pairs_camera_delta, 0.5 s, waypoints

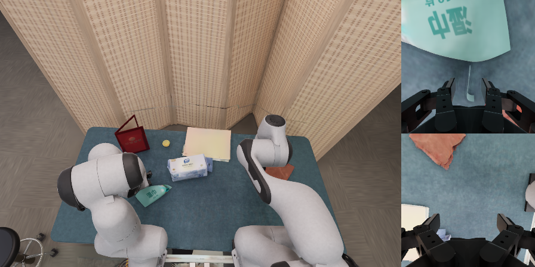R 255 148 1018, -1 59 81, 1 81 -59, 85. L -333 272 1240, -9 45 89, -88 37 -28, 39. Camera 1219, 2 -57 -82

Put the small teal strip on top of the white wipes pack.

L: position x=+0 y=+7 z=+11 rotation rx=+0.2 ry=-0.1 rz=+0.1 grip=-39
